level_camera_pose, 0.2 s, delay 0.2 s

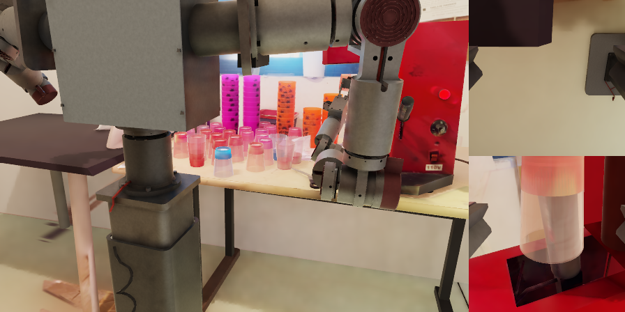R 373 158 1185, 45 -32 83, -3 -94 -35, 81. L -503 272 1239, -2 100 -3, 94 1 -34, 82. Camera 456, 0 30 95, 100 1 0
R593539546545468583497406465081 L374568560498600497594501466082

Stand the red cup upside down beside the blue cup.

R592539548544467584496406466082
